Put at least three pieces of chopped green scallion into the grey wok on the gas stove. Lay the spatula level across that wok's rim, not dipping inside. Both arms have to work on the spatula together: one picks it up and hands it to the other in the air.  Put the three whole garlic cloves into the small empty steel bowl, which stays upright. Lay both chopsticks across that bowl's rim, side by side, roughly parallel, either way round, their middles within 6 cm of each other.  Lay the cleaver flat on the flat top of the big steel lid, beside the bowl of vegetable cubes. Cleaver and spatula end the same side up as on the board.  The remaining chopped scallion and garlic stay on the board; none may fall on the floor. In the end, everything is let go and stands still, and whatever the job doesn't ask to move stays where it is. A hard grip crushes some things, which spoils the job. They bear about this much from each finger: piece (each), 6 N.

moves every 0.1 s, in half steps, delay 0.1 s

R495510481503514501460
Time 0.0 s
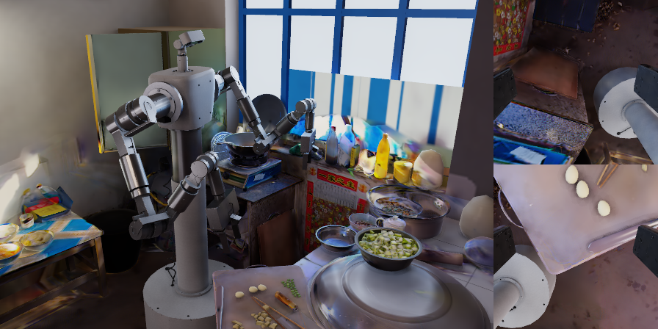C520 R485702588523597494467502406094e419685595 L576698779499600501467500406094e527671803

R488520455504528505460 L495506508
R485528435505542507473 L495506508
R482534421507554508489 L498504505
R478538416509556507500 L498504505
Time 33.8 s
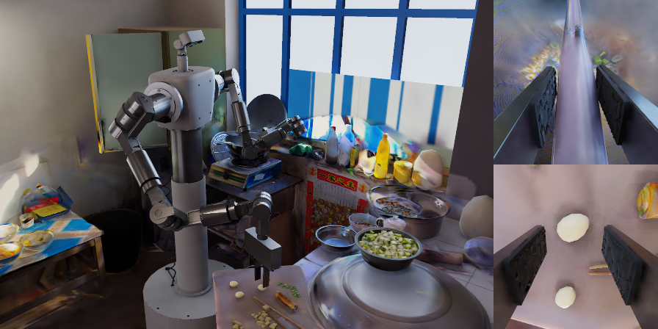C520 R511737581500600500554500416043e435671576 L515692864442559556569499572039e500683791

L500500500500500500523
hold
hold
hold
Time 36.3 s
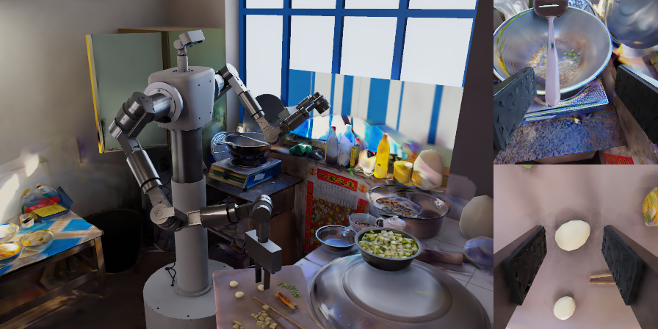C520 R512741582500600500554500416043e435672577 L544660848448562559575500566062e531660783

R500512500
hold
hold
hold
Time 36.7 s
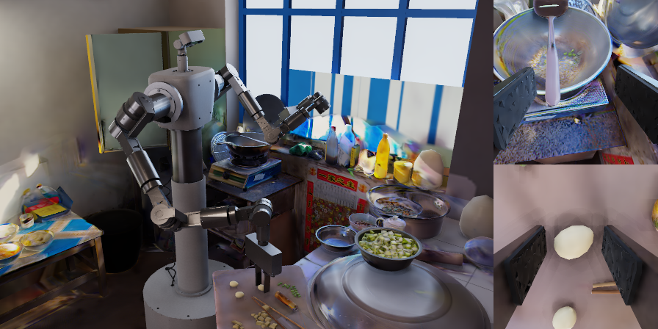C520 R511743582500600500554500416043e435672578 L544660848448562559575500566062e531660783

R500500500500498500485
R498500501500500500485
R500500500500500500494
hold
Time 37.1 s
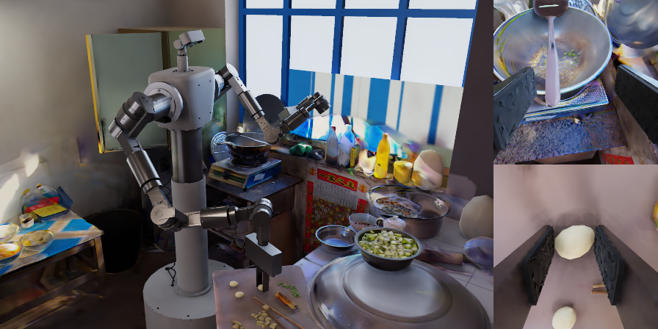C520 R511743582500600500555500416030e435672578 L544660848448562559575500566062e531660783

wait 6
R501472502
R503442503
R532432529505506490500
R559432555508510480500
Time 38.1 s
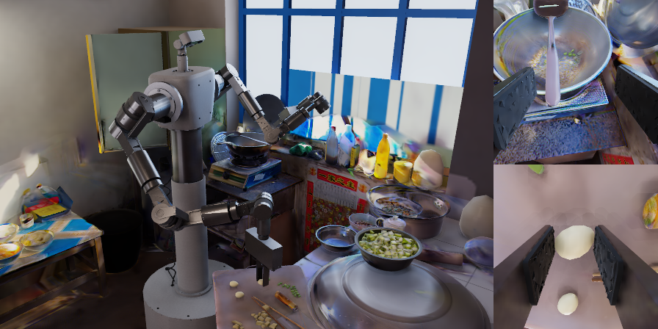C520 R514734584502600501553500415030e437671579 L544660848448562559575500566062e531660783

R574442573509510478500
R587452585510510475500
R593472592510512475500
R594486595510512475500
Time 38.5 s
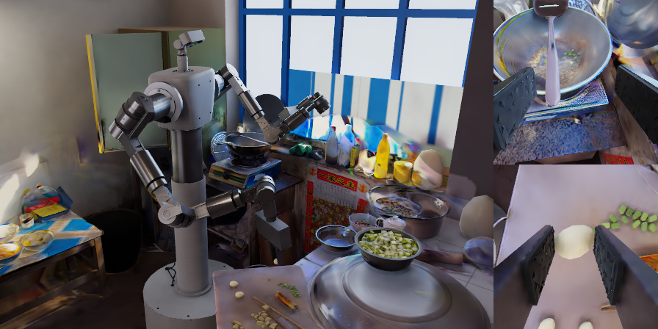C520 R532724602521597507545497411030e443672586 L544660848448562559575500566062e531660783

R594490600512512474500
R596492599512512474500
R595494597510512475500
R595492597509512473500
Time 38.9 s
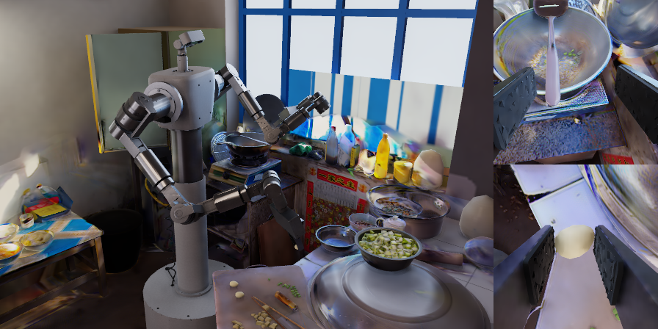C520 R553721622541590512536496407030e448674600 L544660848448562559575500566062e531660783

R596492599509512473500
R596492599510512475500
R590496595510510475500
R589500593510510475500
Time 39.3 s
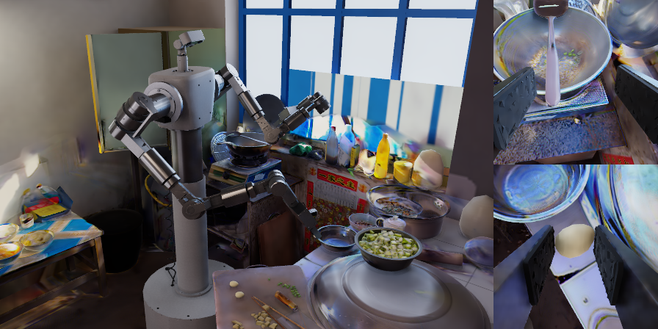C520 R574720643559579514526497404030e453675615 L544660848448562559575500566062e531660783

R584508589509510478500e520492578
R578514584509510478500e521488575
R565526566506508483500
R553536547504504488500
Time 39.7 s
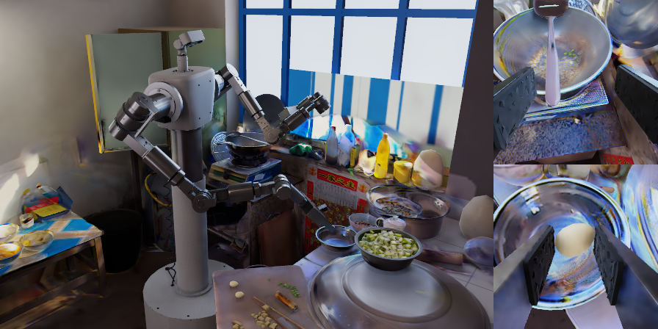C520 R590724660571569514519500402030e457673628 L544660848448562559575500566062e531660783

R540548528502502495500
R531552514
R528558507
R528554507
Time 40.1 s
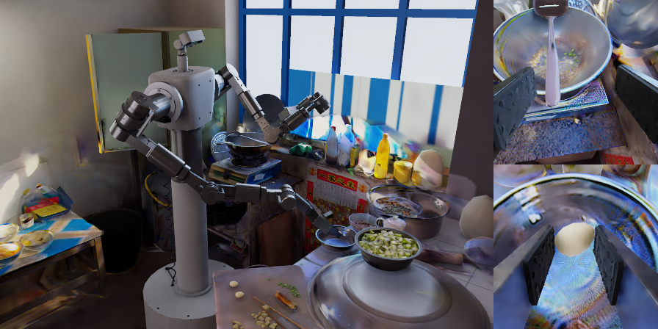C520 R598736663573567513518500402030e464667634 L544660848448562559575500566062e531660783

R514532503
R503506501
hold
hold
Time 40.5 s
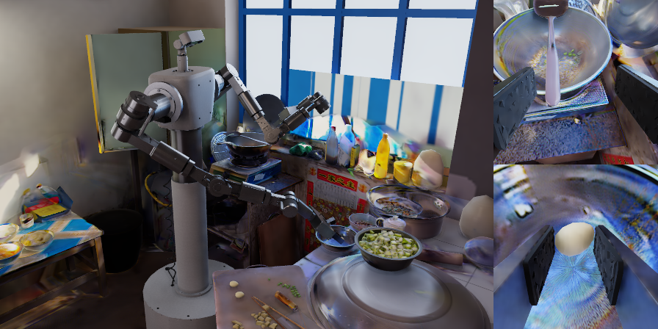C520 R600740664573567513518500402030e468663636 L544660848448562559575500566062e531660783

hold
hold
R500500500500500500513
R500500500500500500513
hold
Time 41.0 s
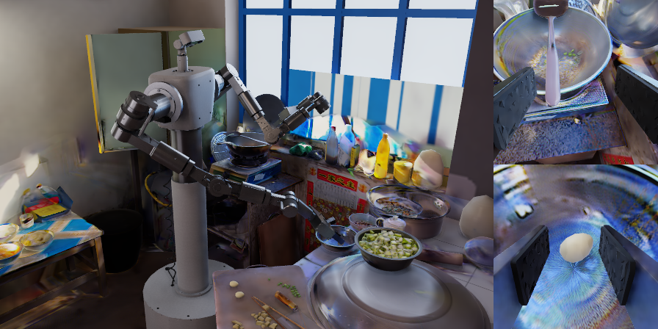C520 R600740664573567513518500402042e468663636 L544660848448562559575500566062e531660783

hold
hold
hold
R486472497
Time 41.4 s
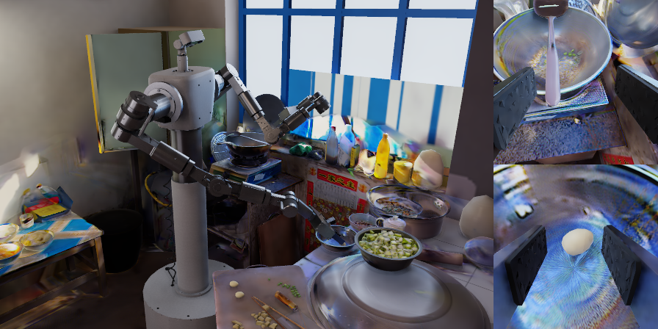C520 R600740664573567513518500402042e466665635 L544660848448562559575500566062e531660783

R475442494
R462426490
R451424477499498503500
R431444444493490511500
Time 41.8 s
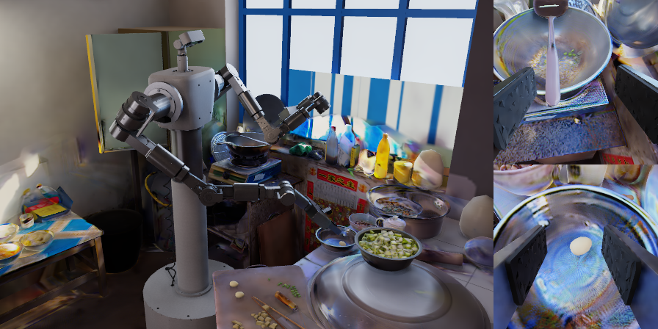C520 R592725663573567514519500402042e459672629 L544660848448562559575500566062e531660783

R413468413488482519500
R402484406486480520500
R393496405487480522500
R386500410487480522500
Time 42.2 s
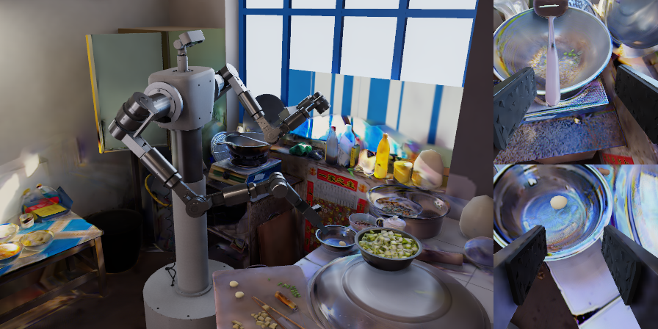C520 R571720644559579517534495406042e450677614 L544660848448562559575500566062e531660783

R382508417485480523500
R383508419487480522500
R383506419487480522500
R381508420486480524500
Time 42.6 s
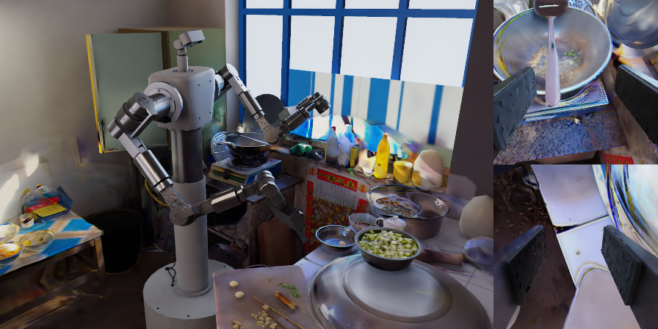C520 R546721627543589516549492413042e442678598 L544660848448562559575500566062e531660783

R383508419487480522500
R381506420487480522500
R382506417487480522500
R381506420487480522500
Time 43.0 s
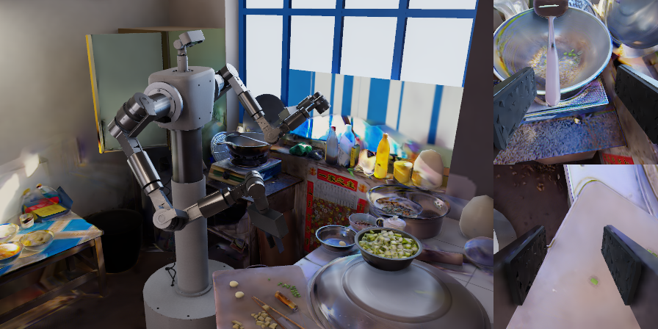C520 R521722610525596512564493423042e432676583 L544660848448562559575500566062e531660783

R381508420487480522500
R392516427487482522500
R401524432488484519500
R412534439489484517500
